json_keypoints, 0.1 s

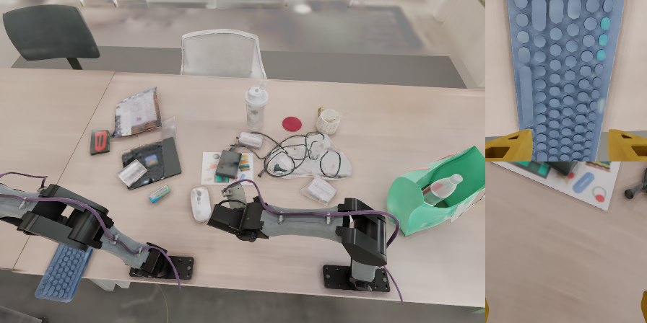R 184 61 106, 65 10 -76, 37 -90 21, 89. L 70 618 131, 3 -5 -100, -2 -100 5, 42. Camera -139 36 912, 53 3 -85, 6 -100 0
{"right": {"points": [106.5, 49.5, 196.5, 164.0, 110.1, 94.6, 204.6, 11.8, 117.1]}, "left": {"points": [66.2, 623.5, 251.0, 69.3, 587.0, 132.6, 70.3, 648.8, 129.8]}}

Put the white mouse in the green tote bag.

{"right": {"points": [99.4, 87.1, 180.5, 167.1, 154.3, 89.6, 201.9, 52.4, 105.3]}, "left": {"points": [66.4, 623.6, 250.8, 69.2, 586.8, 132.5, 70.3, 648.8, 129.5]}}
